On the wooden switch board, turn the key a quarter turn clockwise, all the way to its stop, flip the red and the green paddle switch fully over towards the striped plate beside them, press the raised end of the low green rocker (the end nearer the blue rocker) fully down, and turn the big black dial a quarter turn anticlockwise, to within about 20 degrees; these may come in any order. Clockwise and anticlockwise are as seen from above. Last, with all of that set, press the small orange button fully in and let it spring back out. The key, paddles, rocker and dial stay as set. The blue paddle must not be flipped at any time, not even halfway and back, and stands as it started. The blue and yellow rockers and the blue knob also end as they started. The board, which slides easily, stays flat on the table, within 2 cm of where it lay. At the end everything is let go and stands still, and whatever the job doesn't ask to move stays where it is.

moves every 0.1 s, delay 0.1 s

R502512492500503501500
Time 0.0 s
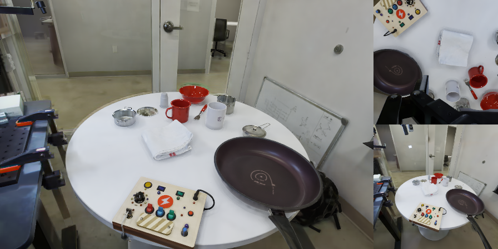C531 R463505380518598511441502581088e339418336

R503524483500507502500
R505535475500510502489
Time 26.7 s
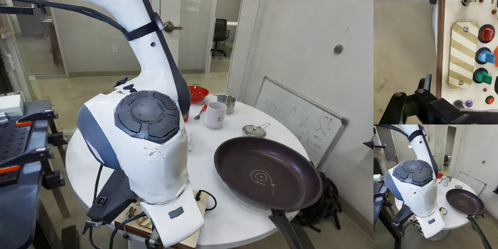C531 R498613322507596526528473592081e431456324

R501500501500500500460
R501500501500500500469
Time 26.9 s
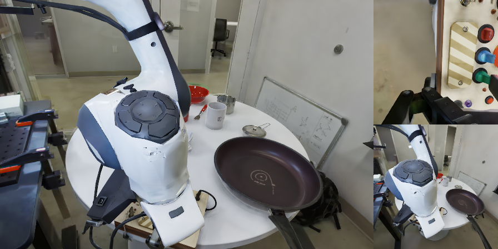C531 R498613323508596526528473592065e431456324

R499501499500500500477
R499502500500500500481
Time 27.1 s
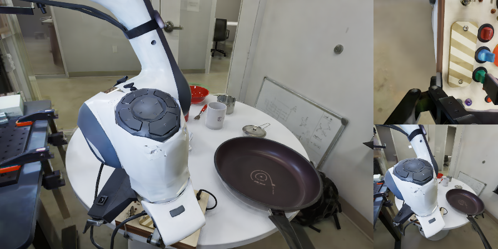C531 R498612323508596526528473592057e431456324

hold
hold
R499500501500500500524
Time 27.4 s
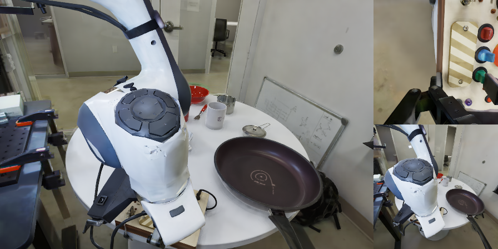C531 R498612323508596526528473592057e431456324

R500499501500500500524
R500491501500500500520
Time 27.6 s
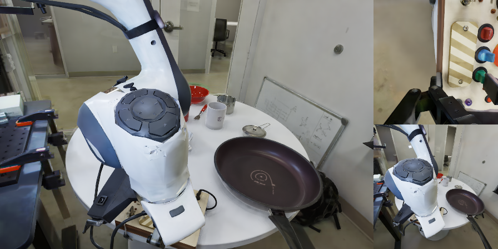C531 R498612323508596526528473592057e431456324

R500482500500500500512
R503476508496500500495
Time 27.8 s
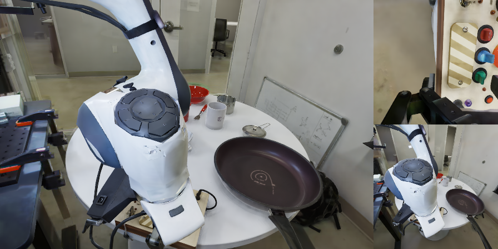C531 R498612323508596526528473592075e431455324

R504473517492500501491
R507479530486501500462
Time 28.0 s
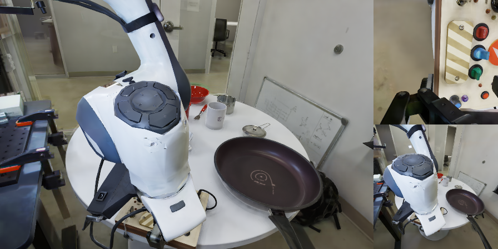C531 R499609323508596526528473592074e430453325

R510487540482501499468
R510493536483501498470
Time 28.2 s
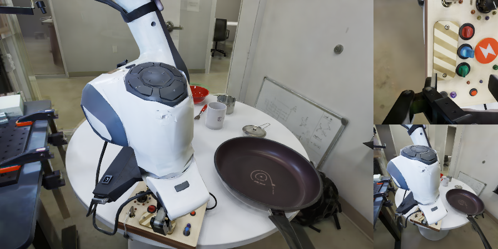C531 R500606328507598521528478593065e430451331

R511499535482501497460
R513502529483502496460
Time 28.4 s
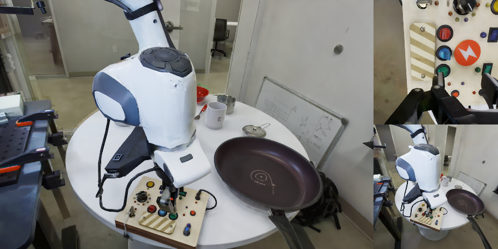C531 R501605336507599513528485595047e432449341

R513503520485502496466
R516507517488501495467
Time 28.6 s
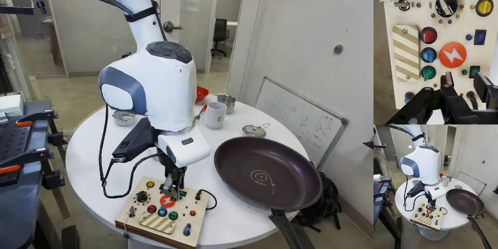C531 R502605341508599506529492596029e432449350

R518511512491501495476
R516511504493501496486
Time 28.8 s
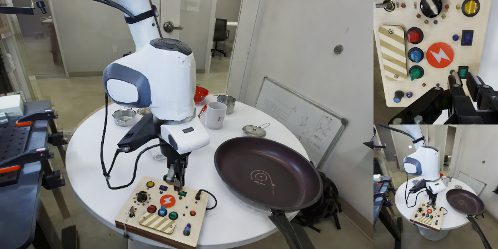C531 R503606346510600501529496596011e433450356

R516512497495501497495
R517512493496500497500
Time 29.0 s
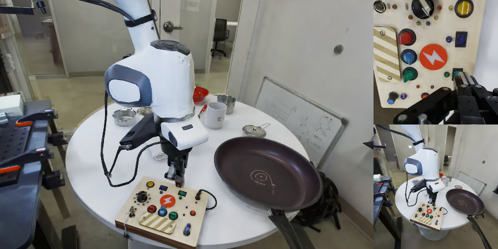C531 R503607347510599499529498596000e433451359

R515512493497500497500
R513512495497500497500
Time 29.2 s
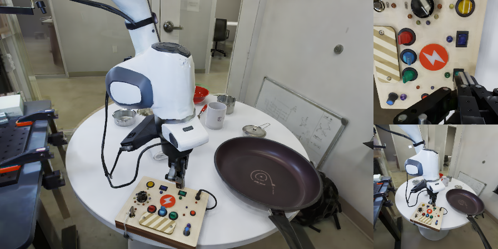C531 R503608347510599498529498596000e434452360

R510511497497500497500
R510511498498500497500
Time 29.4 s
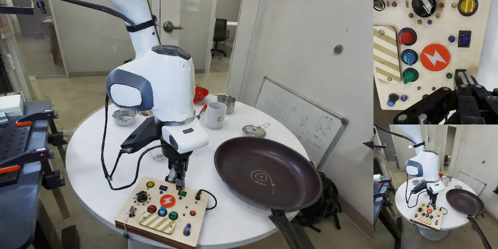C531 R504609346510599498529499596000e434453360

R509510499498500497500
R509510500498500497500
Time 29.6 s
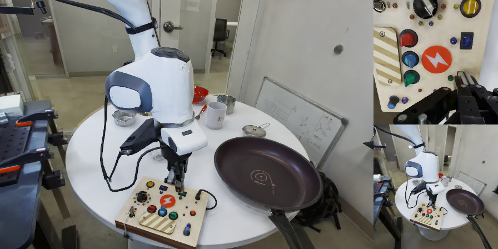C531 R503610346511599497529499596000e435454360

R508510501498500497500
R508510502
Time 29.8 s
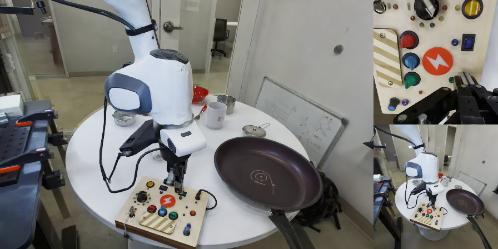C531 R503611346511599497529500596000e435454360

R507510502
R506511502
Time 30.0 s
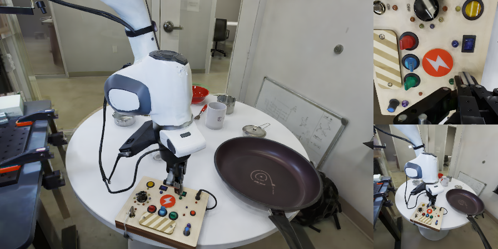C531 R503611346511599497529500596000e435455360

R506510502
R507509502
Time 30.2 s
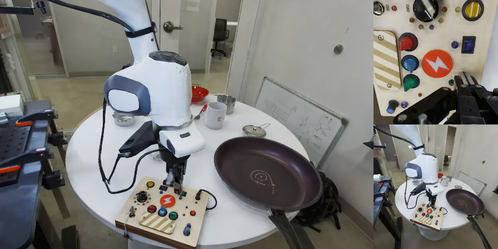C531 R503612346511599497529500596000e435455360

R507509501
R507509501
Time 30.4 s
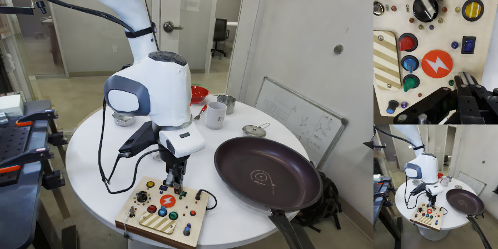C531 R503612346511599497529500596000e435455360

R507509501
R507509501
R506509501
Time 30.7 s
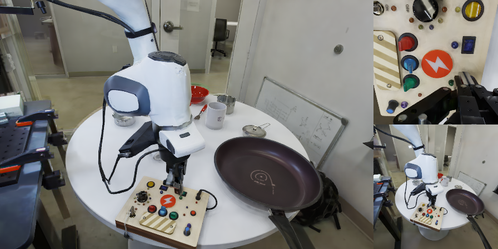C531 R503612346512599497529500596000e435455360

R505509501
R505509501
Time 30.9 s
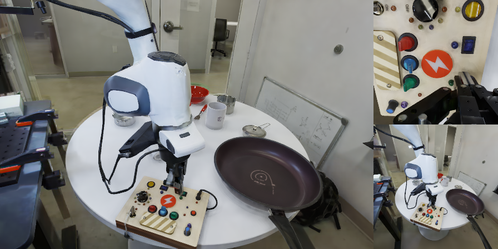C531 R503612346512599496529500596000e435455360

R502501501
R500493500
R500489500
R500484500
R502481497500500501500
R504479494500500503500
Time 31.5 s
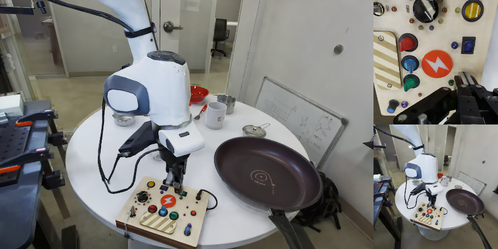C531 R503611346512599497529500596000e435454360

R512482482501500506500
R521485473502500508500
